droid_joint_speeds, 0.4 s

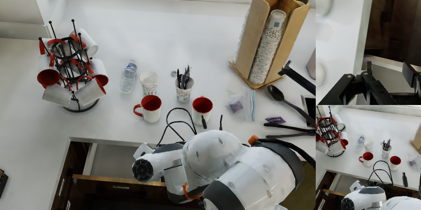R joints -24 -9 6 -161 -75 150 11, 363 -181 68, 12 -56 -82, -58 63 -52, 53. Camera 19 321 1245, 37 -47 -80, -78 -62 0

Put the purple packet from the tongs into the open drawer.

[-0.13, 0.03, -0.21, 0.09, 0.12, 0.04, -0.48, 0.40]
